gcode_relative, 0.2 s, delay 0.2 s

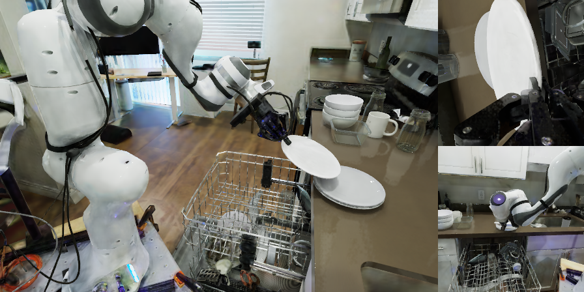R 558 -70 118, 26 -71 -66, -23 61 -75, 6. Camera -31 -508 489, 51 71 -48, 81 -58 0

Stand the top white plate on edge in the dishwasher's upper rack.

G91 G1 X-11.3 Y15.3 Z3.5 A3.3 B1.5 C1.0 S0.0
